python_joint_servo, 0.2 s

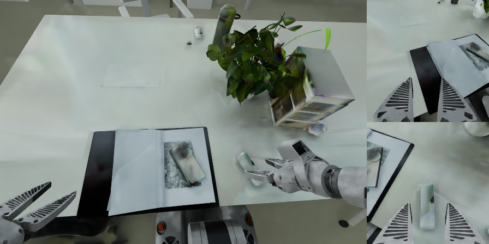R joints 45 -51 -135 -120 133 -28 -37, 495 -137 69, 32 14 -94, 41 -91 0, 85. L joints 120 66 -60 -113 -50 59 -37, 446 485 148, 58 -22 -78, -35 -94 0, 69. Camera 399 174 627, 46 -8 -88, -6 -100 6
right.servo_j([0.784, -0.889, -2.361, -2.088, 2.315, -0.495, -0.654])
right.gripper.move(0.085)
left.servo_j([2.100, 1.158, -1.041, -1.972, -0.868, 1.023, -0.650])
left.gripper.move(0.069)

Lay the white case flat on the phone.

right.servo_j([0.779, -0.888, -2.361, -2.087, 2.310, -0.494, -0.653])
left.gripper.move(0.070)
